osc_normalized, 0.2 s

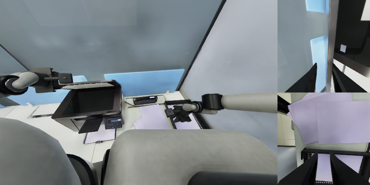R 286 -169 202, -4 24 -97, 99 15 0, 26. L 382 462 434, 71 10 -70, -69 -10 -72, 31. Base. Camera 62 62 692, 69 0 -72, 0 -100 0

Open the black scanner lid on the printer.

[0.000, 0.000, 0.000, 0.000, 0.000, 0.000, 0.42, 0.228, 0.030, 0.184, -0.015, 0.058, -0.001, 0.32, 0.000, 0.000, 0.000]
